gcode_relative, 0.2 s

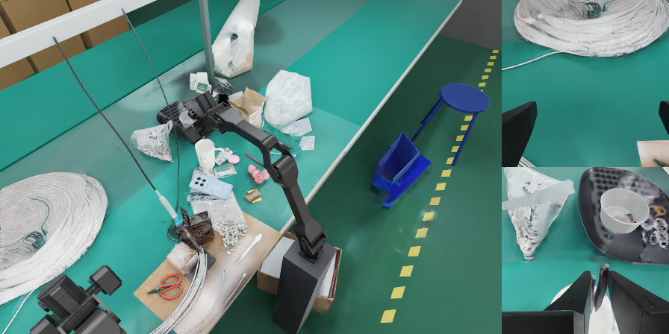R 582 -385 215, 73 -19 -66, -13 -98 13, 9. L 355 289 274, 77 -1 -64, -2 -100 0, 86. Camera -142 250 1052, 39 -53 -75, -80 -60 0

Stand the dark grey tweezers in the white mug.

T1 G91 G1 X2.0 Y-0.4 Z-6.9 A0.2 B1.2 C0.0 S3.0
